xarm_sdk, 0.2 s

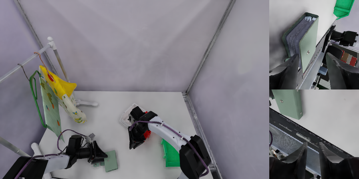R 202 -47 129, -14 44 -89, 23 -86 -46, 20. L 165 122 49, 22 -87 -45, 16 -42 89, 45. Camera -59 -36 893, 68 -3 -73, -1 -100 3
right.set_servo_cartesian([202.5, -46.5, 128.7, -152.7, 1.2, 15.6])
right.set_gripper_position(200)
left.set_servo_cartesian([165.2, 122.2, 49.0, 116.6, 2.5, 15.6])
left.set_gripper_position(450)

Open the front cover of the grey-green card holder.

right.set_servo_cartesian([202.7, -45.3, 128.7, -152.5, 0.9, 16.1])
right.set_gripper_position(190)
left.set_servo_cartesian([174.6, 103.7, 76.6, 115.4, 0.6, 15.7])
left.set_gripper_position(453)
